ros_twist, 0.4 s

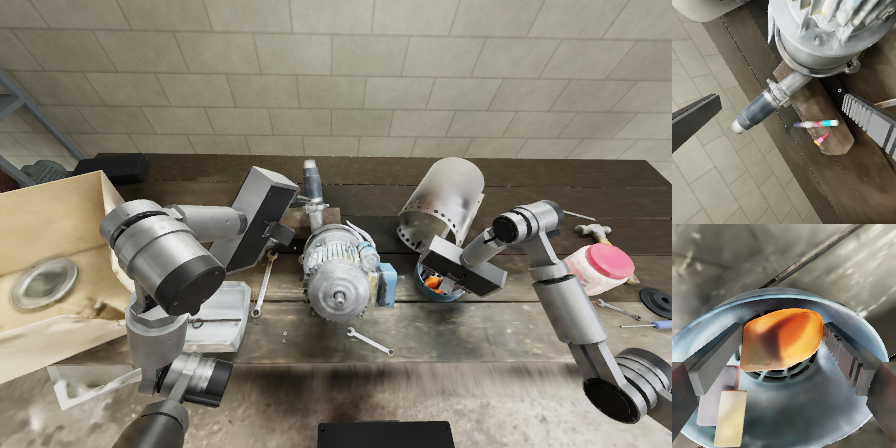R 474 -76 49, 9 4 -99, 53 85 8, 58. L 522 282 276, 58 -33 -74, -55 52 -66, 92. Camera 204 208 701, 59 -2 -81, -1 -100 2

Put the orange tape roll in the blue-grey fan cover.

right_twist: {linear: {x: -0.002, y: 0.000, z: -0.010}, angular: {x: 0.00, y: -0.01, z: -0.01}}
right_gripper: {position: 0.073}
left_twist: {linear: {x: 0.000, y: 0.000, z: 0.000}, angular: {x: 0.00, y: 0.00, z: 0.00}}
left_gripper: {position: 0.092}
